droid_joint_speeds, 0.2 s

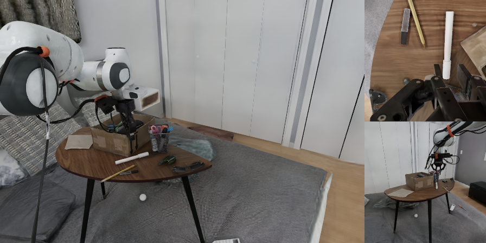R joints 7 19 3 -96 -5 114 50, 642 103 123, 3 -5 -100, 60 80 -2, 29. Camera -92 -462 584, 83 38 -40, 41 -91 -1

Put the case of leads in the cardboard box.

[-0.03, -0.06, -0.08, -0.38, 0.06, 0.25, 0.30, 0.67]
